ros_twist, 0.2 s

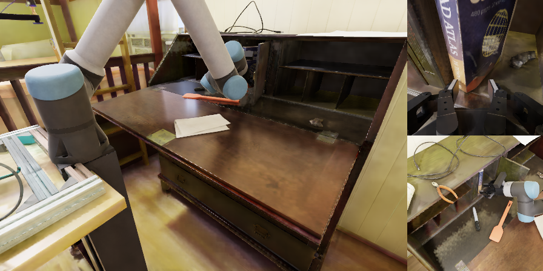R 734 -66 32, 77 27 -58, 34 -94 0, 44. Camera -102 -600 272, 63 61 -48, 69 -72 -1

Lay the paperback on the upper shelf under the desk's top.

twist: {linear: {x: 0.008, y: -0.028, z: -0.003}, angular: {x: 0.00, y: -0.01, z: -0.11}}
gripper: {position: 0.044}
